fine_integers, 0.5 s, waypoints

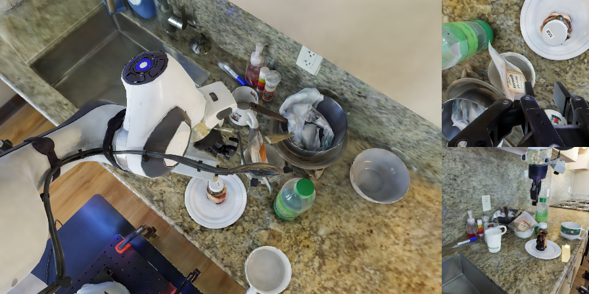R 474 -7 258, 18 -26 -95, -33 89 -31, 30. Camera 281 -167 933, 28 23 -93, 64 -77 0
47359,-701,25767,-5430,29286,-4380,2968

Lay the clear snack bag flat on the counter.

55427,-1328,22259,-8097,27396,-6528,2971
